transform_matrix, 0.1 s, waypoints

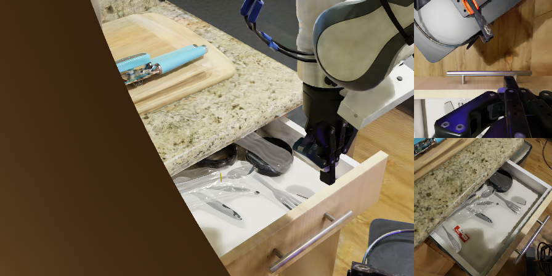R 268 -155 81, -10 7 -99, 58 82 0, 0. Camera 264 629 743, 19 -77 -61, -97 -23 0
matrix: -0.811 0.578 -0.096 0.268 0.573 0.816 0.073 -0.155 0.121 0.004 -0.993 0.081; gripper: 0.000

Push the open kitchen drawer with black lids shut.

matrix: -0.819 0.566 -0.094 0.263 0.563 0.824 0.063 -0.165 0.113 -0.001 -0.994 0.071
